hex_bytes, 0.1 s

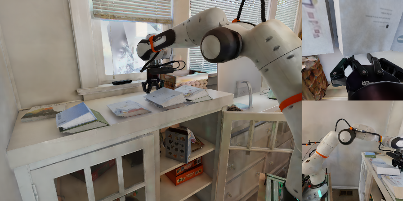R 7 259 994, 0 100 2, -89 0 -46, 54. Camera 277, -1 27 96, 100 3 0

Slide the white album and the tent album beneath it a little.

85C7FE7EB80A82D8165EA
